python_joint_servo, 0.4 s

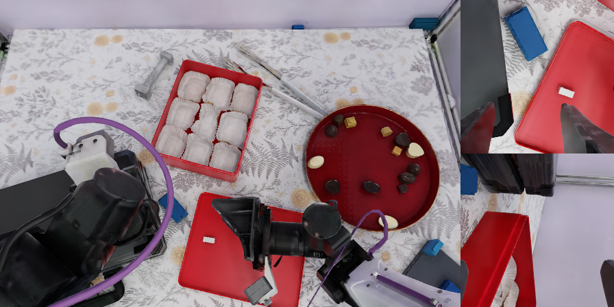R joints 36 94 24 53 -46 -97, 256 3 123, 11 97 -20, 11 18 98, 88. L joints -39 74 70 -54 -19 -50, 256 138 201, 60 -5 -80, 21 -95 22, 42. Camera 146 -1 755, 34 -2 -94, -3 -100 1
right.servo_j([0.622, 1.634, 0.419, 0.919, -0.811, -1.694])
right.gripper.move(0.088)
left.servo_j([-0.684, 1.291, 1.218, -0.946, -0.338, -0.871])
left.gripper.move(0.042)

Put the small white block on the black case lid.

right.servo_j([0.440, 1.360, 0.297, 0.675, -0.882, -1.622])
left.servo_j([-0.766, 1.436, 1.277, -0.999, -0.294, -0.815])
